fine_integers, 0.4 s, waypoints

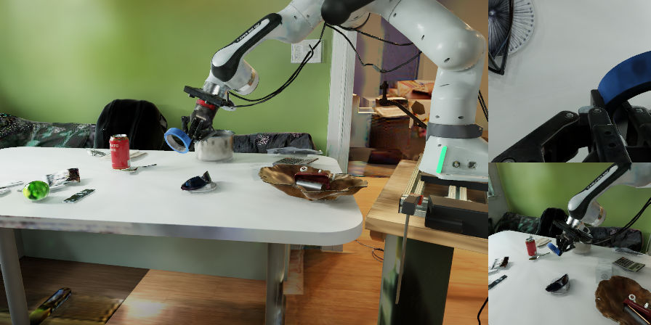R 744 232 106, 21 47 -86, 94 15 31, 14. Camera -30 1141 352, 51 -83 -25, -85 -52 0
74402,23204,10592,-18094,-22710,-7786,1429

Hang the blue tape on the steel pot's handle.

74930,17208,9768,-18102,-22713,-7765,65
